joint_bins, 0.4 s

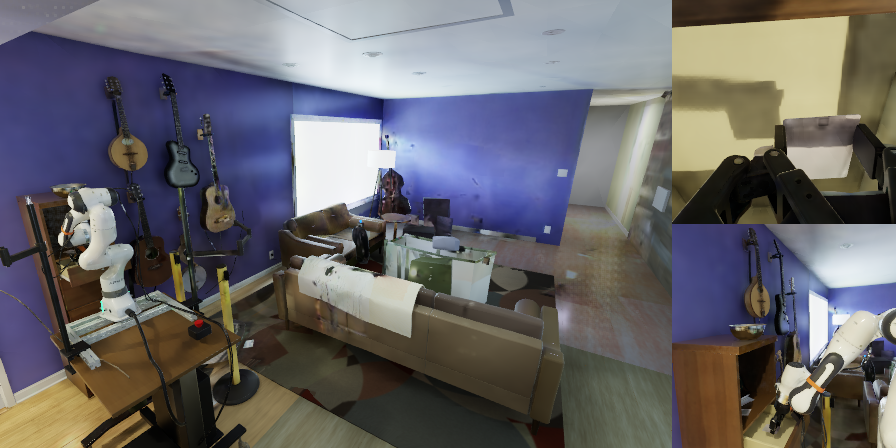R joints -3 -13 2 -157 0 164 1, 476 -8 187, 34 -1 -94, 1 100 0, 52. Camera -2014 610 1016, 56 -78 -28, -81 -58 0

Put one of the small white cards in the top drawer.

130 165 125 144 127 146 130 34
